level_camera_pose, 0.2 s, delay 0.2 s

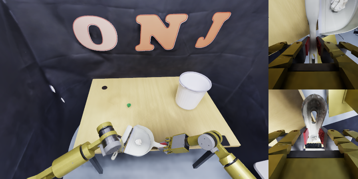R 178 847 334, -55 81 20, -35 0 -94, 25. L -96 816 304, 6 99 13, 91 0 -40, 18. Base. Camera 921, 0 70 71, 100 0 0
R544712334445581520465500406025 L476704326506599513591500460018 B500500500

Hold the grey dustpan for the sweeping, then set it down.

R547712332442578521465499406000 L474702327506599513591500460000
